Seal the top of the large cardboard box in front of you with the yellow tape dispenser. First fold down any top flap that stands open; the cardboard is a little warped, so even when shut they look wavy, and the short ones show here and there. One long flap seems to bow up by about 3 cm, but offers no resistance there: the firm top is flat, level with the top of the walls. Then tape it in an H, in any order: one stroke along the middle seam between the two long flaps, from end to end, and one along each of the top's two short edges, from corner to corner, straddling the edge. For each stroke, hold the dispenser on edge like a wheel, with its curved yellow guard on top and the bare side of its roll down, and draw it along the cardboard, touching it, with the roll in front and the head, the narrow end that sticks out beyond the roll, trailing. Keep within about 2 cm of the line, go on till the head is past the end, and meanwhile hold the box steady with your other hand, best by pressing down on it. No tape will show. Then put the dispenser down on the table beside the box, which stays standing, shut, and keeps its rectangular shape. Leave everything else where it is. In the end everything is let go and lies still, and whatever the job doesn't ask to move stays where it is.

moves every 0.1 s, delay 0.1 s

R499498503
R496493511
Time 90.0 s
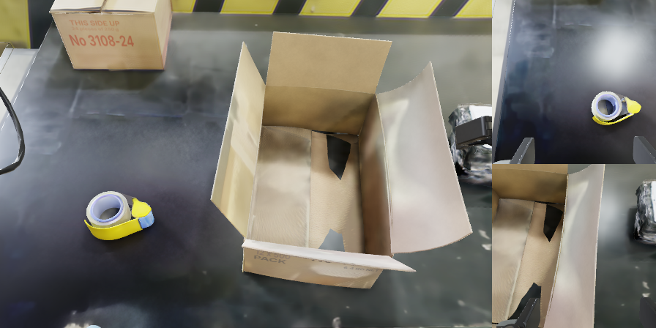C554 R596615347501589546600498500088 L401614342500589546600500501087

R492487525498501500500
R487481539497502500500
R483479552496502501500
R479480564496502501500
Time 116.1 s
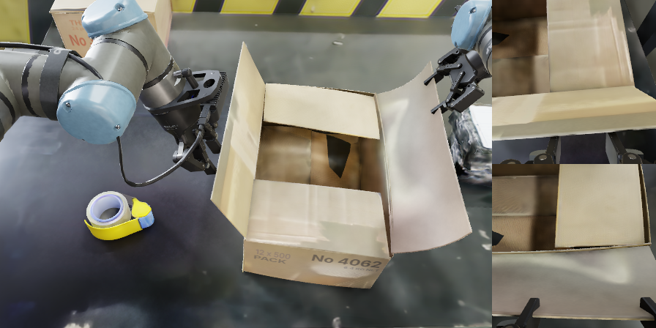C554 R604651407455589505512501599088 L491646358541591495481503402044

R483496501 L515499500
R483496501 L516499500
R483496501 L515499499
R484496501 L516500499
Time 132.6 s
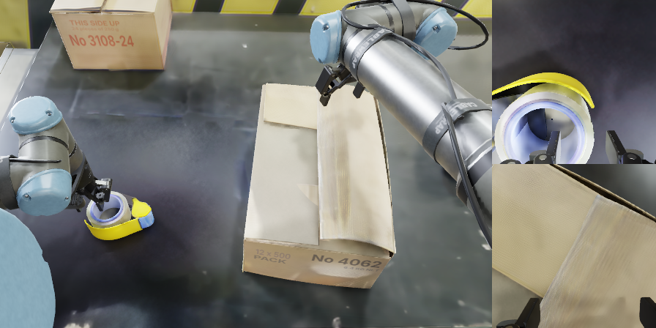C554 R558660414489599501591509539088 L416701365500600500400500495044

hold
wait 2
L500503500
L500506500
L500507500
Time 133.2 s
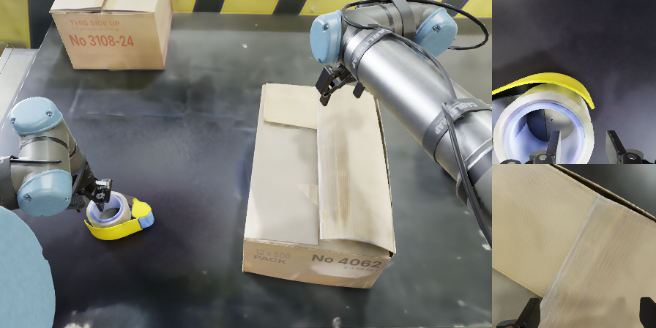C554 R558660414489599501591509539088 L416702365500600500400500495044

L500507500
L500506500
L500506500
L500505500
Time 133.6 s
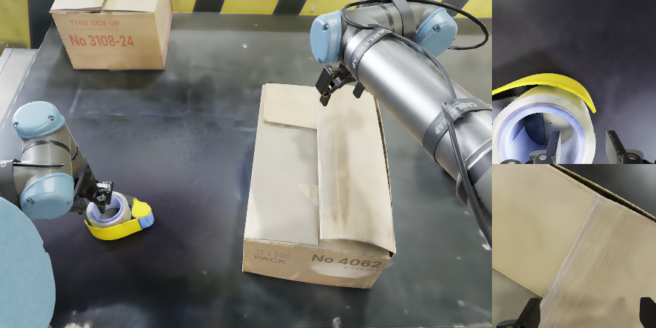C554 R558660414489599501591509539088 L416704365500600500400500495044

L500504500
L500504500
L500504500
L500503499
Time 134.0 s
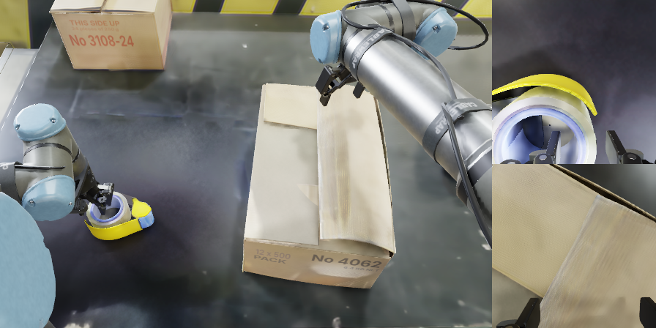C554 R558660414489599501591509539088 L416706365500600500400500495044

L500503499
L500502500
L500503501
L500503500
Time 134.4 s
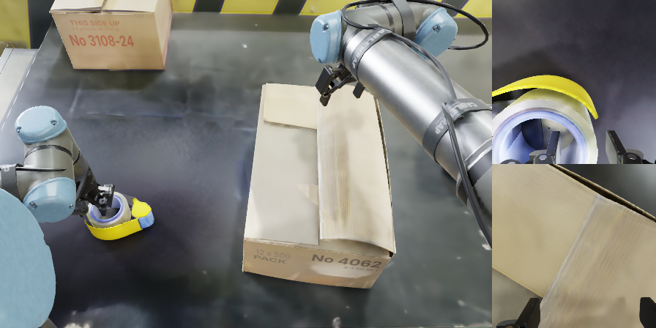C554 R558660414489599501591509539088 L416707365500600500400500495044

L500503500
L500503500
L500503500
L500503500
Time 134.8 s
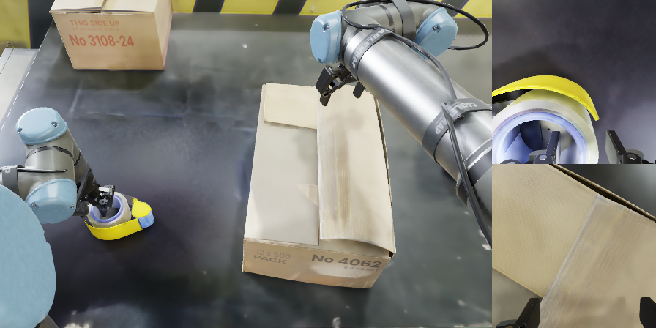C554 R558660414489599501591509539088 L416708365500600500400500495044

L500503500
L500503500
hold
hold
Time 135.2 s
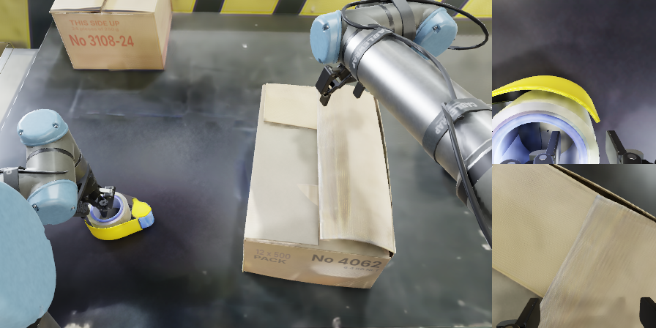C554 R558660414489599501591509539088 L416709365500600500400500495044

hold
hold
L500500500500501500460
L500500500500501500460
L500500500500501500460
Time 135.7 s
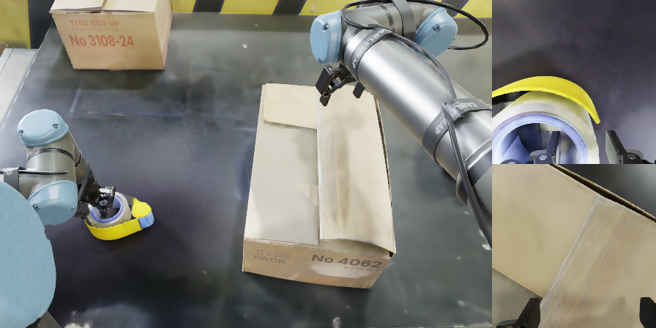C554 R558660414489599501591509539088 L416709365500600500400500495044

L500500500500500500471
L500500500500500500482
L500500500500500500482
L500500500500500500482
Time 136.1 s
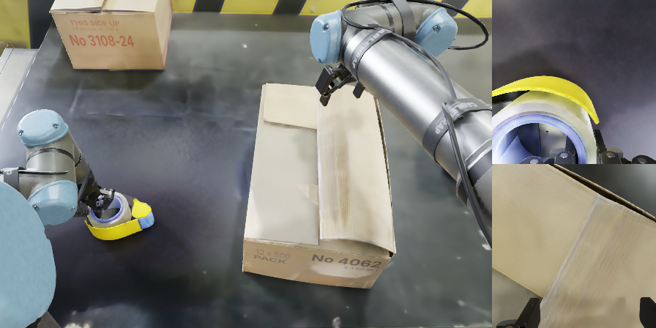C554 R558660414489599501591509539088 L416709365500600500400500495018

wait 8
L500494500
L500488500
L500483501
L499483502
L499483502
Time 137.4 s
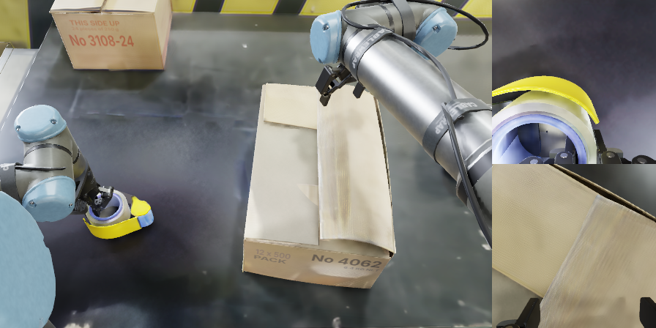C554 R558660414489599501591509539088 L416705365500600500400500495018

L500482501
L500482501
L500483501
L499489502
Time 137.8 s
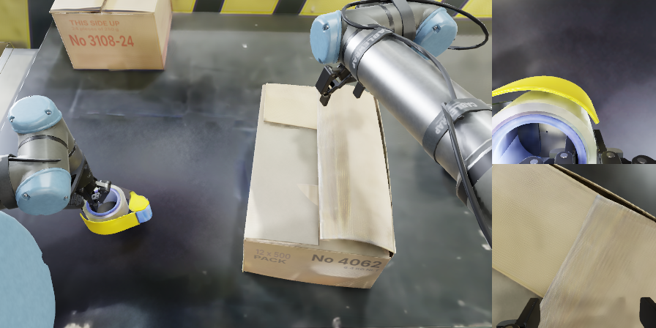C554 R558660414489599501591509539088 L416700364500600500400500495018

L499494502
L500498502
L500498502
L500498501
hold
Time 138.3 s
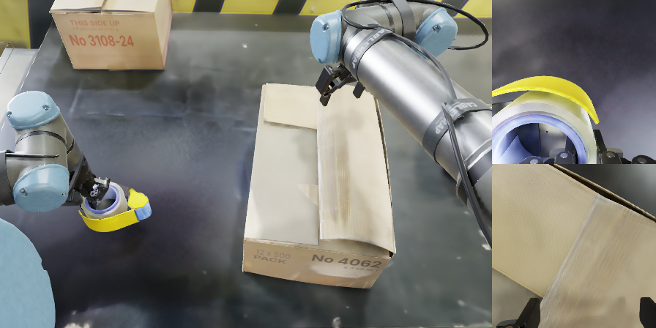C554 R558660414489599501591509539088 L416698365500600500400500495018

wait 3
R499499500500501500500
R493495502501504500500
R485489505503509501500
R477482508505514503500
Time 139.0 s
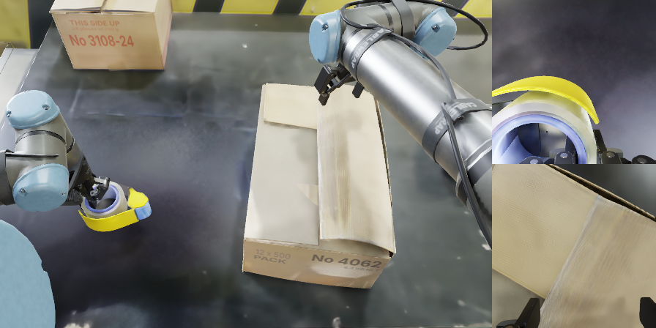C554 R557659414489599502593509537088 L416698365500600500400500495018

R471476509506517504500
R466473508506519505500
R461469508506521507500
R460467507506523509500
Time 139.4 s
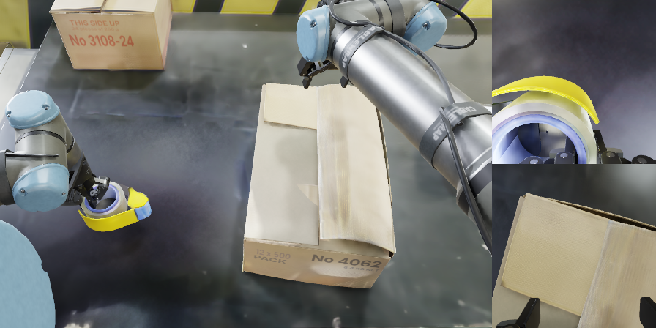C554 R546650417486598512598512516088 L416698365500600500400500495018

R459465506506523510500
R460465504505522510500
R462466502504520510500
R466469501503518510500
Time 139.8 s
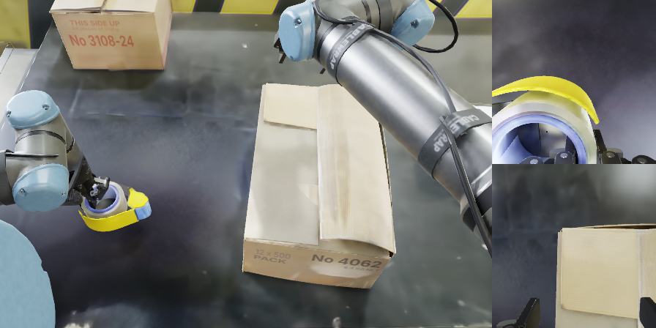C554 R532638420480595524597523490088 L416698365500600500400500495018

R472474500502515510500
R479480500502511508500
R486487499501507505500
R494494499500503502500
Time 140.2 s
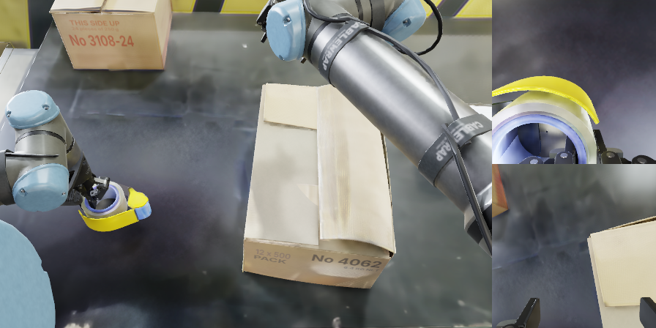C554 R522629420474591531590535474088 L416698365500600500400500495018

hold
hold
hold
hold
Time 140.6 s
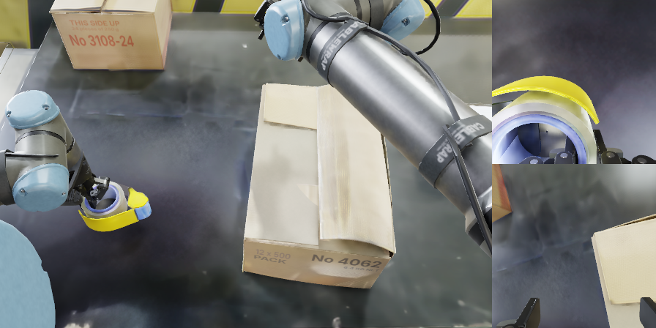C554 R521628420474591531589536472088 L416698365500600500400500495018

L501500501
L503499504499498498490
L507497507499495497490
L512495512499492495490
L516494515499490494490
L520493519497487492490
